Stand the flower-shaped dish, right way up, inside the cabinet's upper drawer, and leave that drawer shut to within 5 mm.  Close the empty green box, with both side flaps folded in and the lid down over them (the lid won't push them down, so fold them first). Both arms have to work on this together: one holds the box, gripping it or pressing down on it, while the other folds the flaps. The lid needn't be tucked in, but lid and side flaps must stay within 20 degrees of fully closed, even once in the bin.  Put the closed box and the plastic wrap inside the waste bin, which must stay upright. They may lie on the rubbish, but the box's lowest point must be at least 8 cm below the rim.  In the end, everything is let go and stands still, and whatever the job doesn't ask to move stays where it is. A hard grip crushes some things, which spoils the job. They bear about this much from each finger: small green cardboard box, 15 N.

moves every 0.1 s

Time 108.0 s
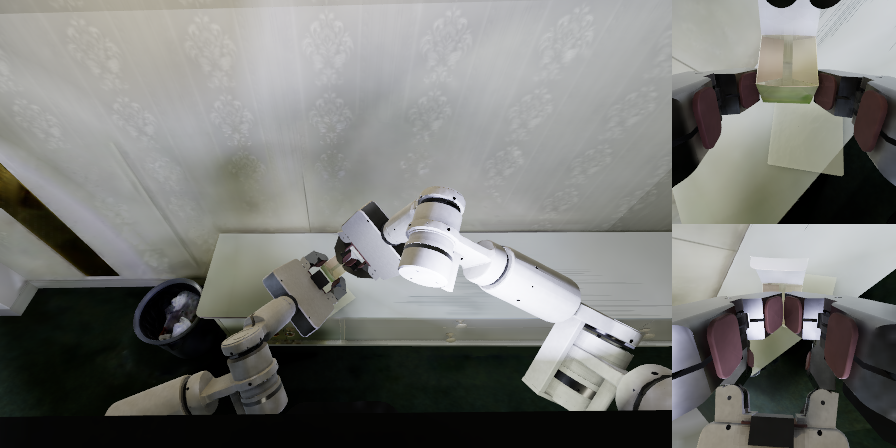C551 R504686368470590533560544433017e601626296 L493703371528567569560545433054e392649258 E500550

R504488496
R502493498
R500499500
hold
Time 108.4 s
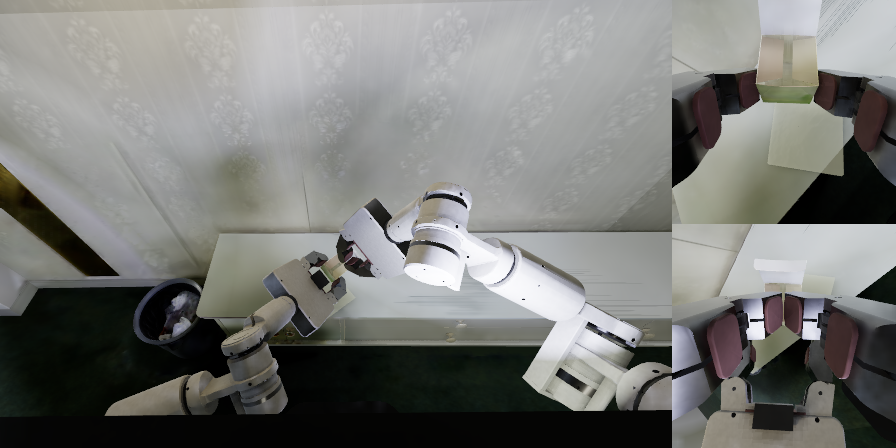C551 R505684368470589533559545433017e601626296 L493703371528567569560545433054e392649258 E500550

hold
R505498503
R509496507
R511496508
R509497506
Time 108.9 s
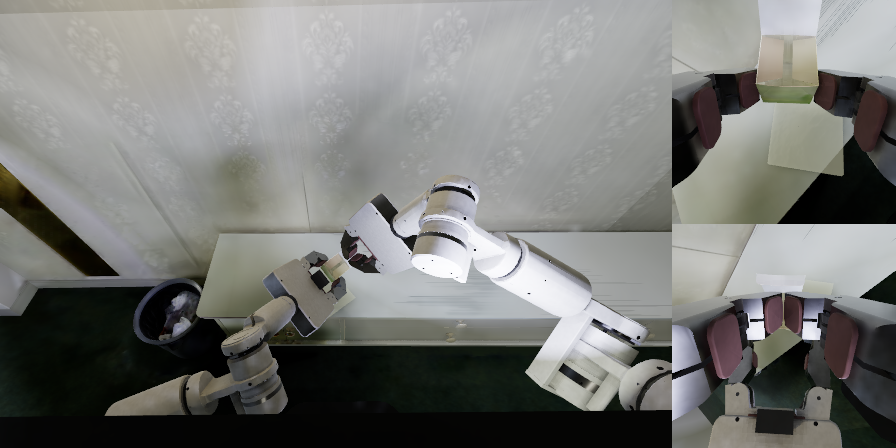C551 R509682370470590533559545433017e603625297 L493703371528567569560545433054e392649258 E500550

R509498507
R510500509
R511500510
R510500508
